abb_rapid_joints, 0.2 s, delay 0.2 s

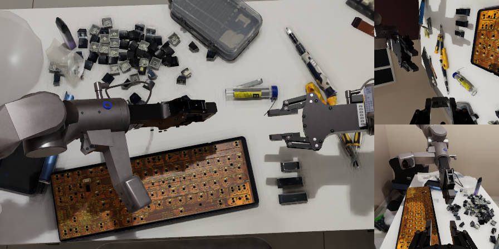R joints 78 69 -120 -87 72 -41 60, 343 -163 160, -1 98 -18, 100 2 5, 31. L joints -80 46 114 -104 26 -15 5, 372 -49 147, 14 -90 -42, -6 41 -91, 31. Camera 100 -12 1084, 26 -1 -97, -4 -100 0
T_ROB_R: MoveAbsJ [78.4,69.3,-119.8,-86.9,71.7,-41.4,59.9], vmax, fine, tool0;
T_ROB_R: g_MoveTo 31.4;
T_ROB_L: MoveAbsJ [-80.4,46.3,113.6,-104.1,25.7,-15.4,4.7], vmax, fine, tool0;
T_ROB_L: g_MoveTo 30.6;

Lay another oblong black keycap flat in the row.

T_ROB_R: MoveAbsJ [67.5,59.0,-116.9,-79.1,89.1,-53.9,67.3], vmax, fine, tool0;
T_ROB_R: g_MoveTo 32.5;
T_ROB_L: MoveAbsJ [-69.7,44.8,112.4,-101.4,34.1,-11.6,27.1], vmax, fine, tool0;
T_ROB_L: g_MoveTo 25.0;
